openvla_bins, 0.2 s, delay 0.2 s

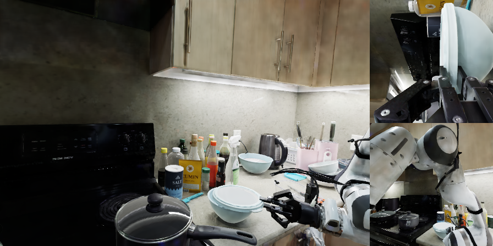R 282 288 651, -91 -12 39, -9 99 9, 16. Camera 432, 4 -99 -10

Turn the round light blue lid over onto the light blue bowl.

128 128 128 129 128 128 0
